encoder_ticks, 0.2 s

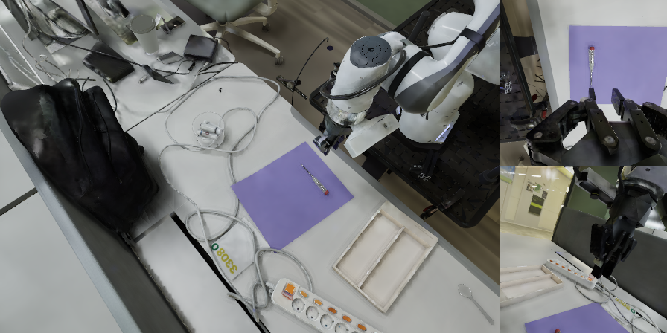R joints 8 -17 -24 -153 -10 137 90, 387 -101 231, -1 0 -100, 99 -13 -1, 30. Camera 835 95 983, -29 -35 -89, -75 66 -1
2142,1857,1778,303,1939,3612,3066,30

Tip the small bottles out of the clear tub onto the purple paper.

2152,1879,1763,315,1964,3635,3038,30
